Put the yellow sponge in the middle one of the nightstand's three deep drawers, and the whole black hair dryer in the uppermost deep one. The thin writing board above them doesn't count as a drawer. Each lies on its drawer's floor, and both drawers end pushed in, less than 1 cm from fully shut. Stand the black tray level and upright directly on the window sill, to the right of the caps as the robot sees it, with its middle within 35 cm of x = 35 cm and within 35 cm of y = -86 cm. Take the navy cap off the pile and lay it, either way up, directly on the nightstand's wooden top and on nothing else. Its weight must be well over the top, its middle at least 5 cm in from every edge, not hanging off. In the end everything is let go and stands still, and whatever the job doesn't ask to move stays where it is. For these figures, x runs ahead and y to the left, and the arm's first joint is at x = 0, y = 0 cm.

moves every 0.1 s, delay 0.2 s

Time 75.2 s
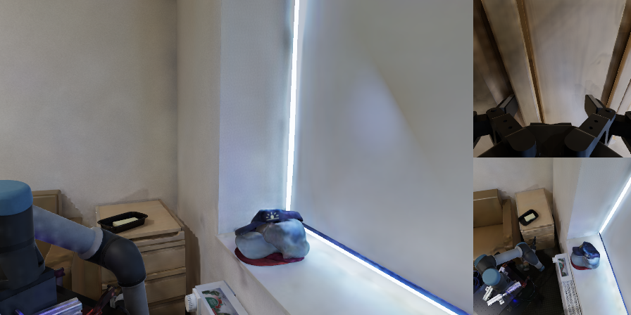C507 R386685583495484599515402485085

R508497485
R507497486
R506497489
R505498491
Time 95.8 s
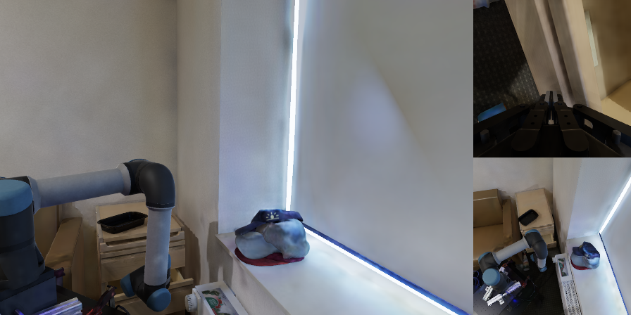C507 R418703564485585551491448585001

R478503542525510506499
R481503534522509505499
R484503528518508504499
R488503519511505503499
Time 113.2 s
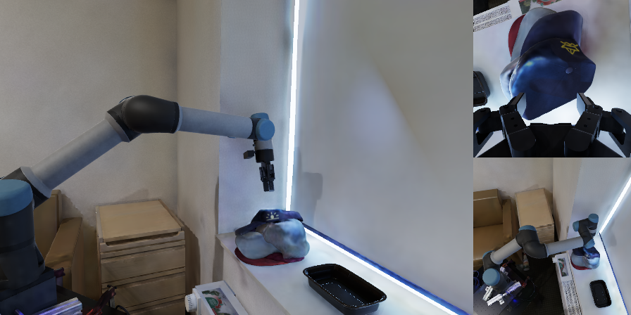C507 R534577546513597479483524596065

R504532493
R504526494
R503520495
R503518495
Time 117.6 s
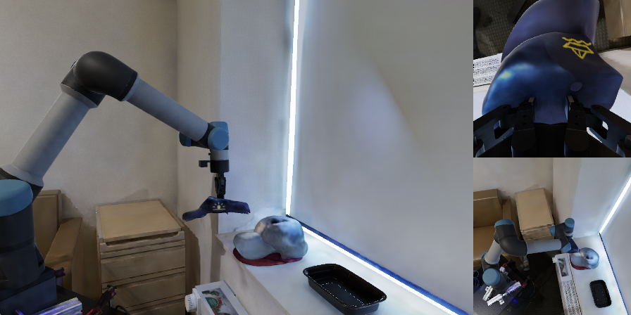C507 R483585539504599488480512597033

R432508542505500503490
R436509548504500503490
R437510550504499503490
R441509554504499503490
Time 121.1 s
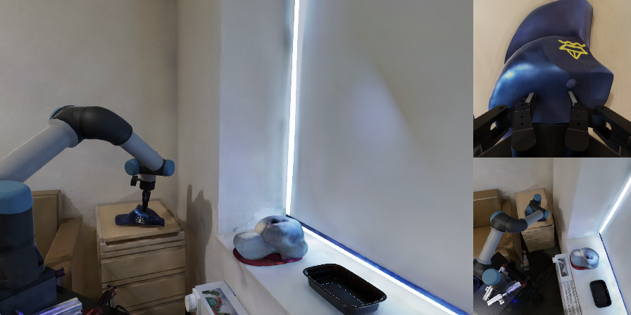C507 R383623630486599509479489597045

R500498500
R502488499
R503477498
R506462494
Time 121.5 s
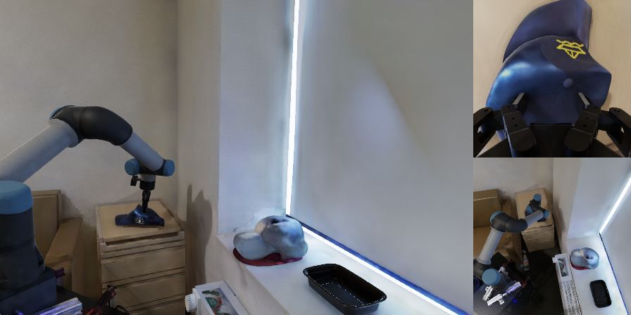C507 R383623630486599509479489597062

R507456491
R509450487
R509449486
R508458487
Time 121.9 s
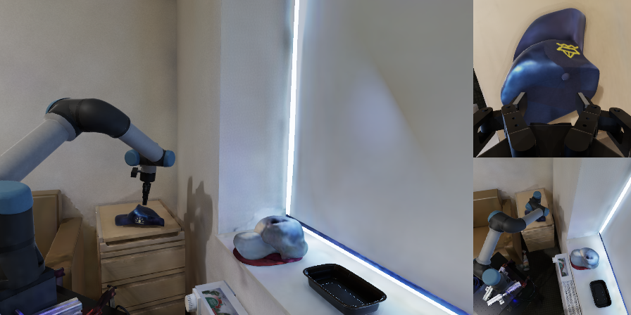C507 R385610628486599509479489597062

R507469490
R504485494
R503494497
R502500498
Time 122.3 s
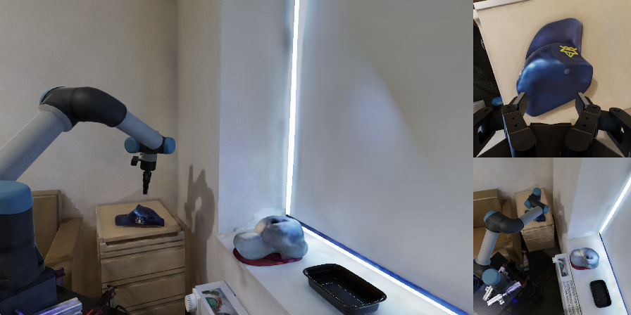C507 R387596625486599509479488597062

R502500499
R502500499
hold
hold
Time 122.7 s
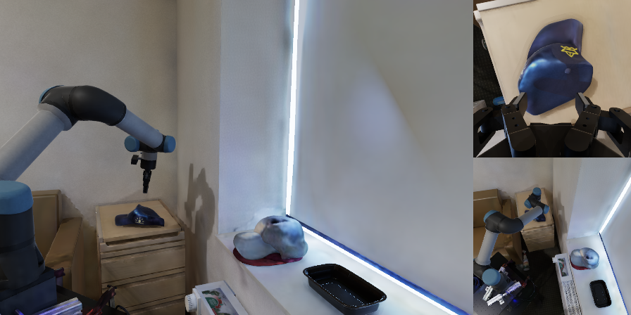C507 R387595624486599509479489597062

hold
hold
hold
hold
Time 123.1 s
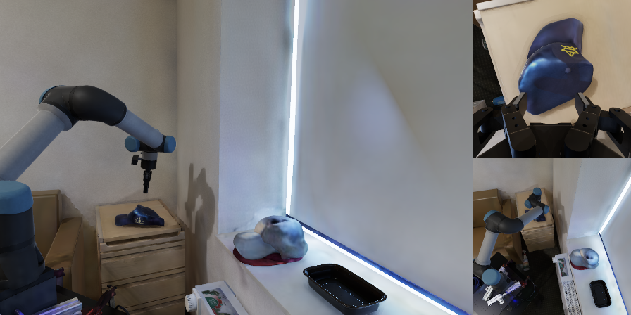C507 R387595624486599509479489597062

hold
hold
hold
hold
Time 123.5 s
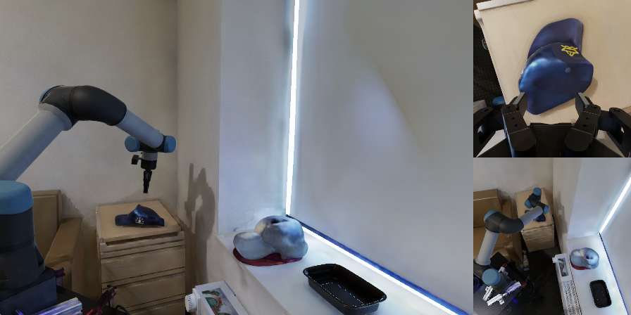C507 R387595624486599509479489597062

done
